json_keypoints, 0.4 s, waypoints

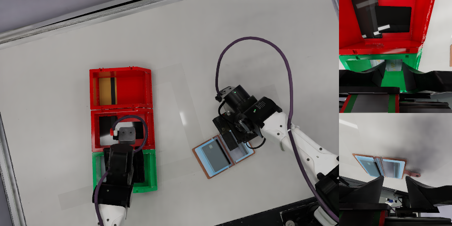R 279 -148 40, -6 15 -99, 23 -96 -16, 68. L 288 193 44, 37 -11 -92, -24 -97 2, 53. Camera 294 66 1162, 10 -3 -99, -27 -96 0
{"right": {"points": [286.3, -165.7, 158.0, 269.2, -105.9, 46.4, 289.2, -190.2, 32.6]}, "left": {"points": [244.1, 206.6, 154.8, 279.1, 157.5, 44.9, 296.7, 228.5, 43.1]}}

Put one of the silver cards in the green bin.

{"right": {"points": [286.3, -165.7, 158.0, 269.1, -105.7, 46.4, 289.3, -190.4, 32.6]}, "left": {"points": [245.2, 202.1, 148.8, 281.5, 157.2, 38.1, 297.1, 224.8, 37.5]}}
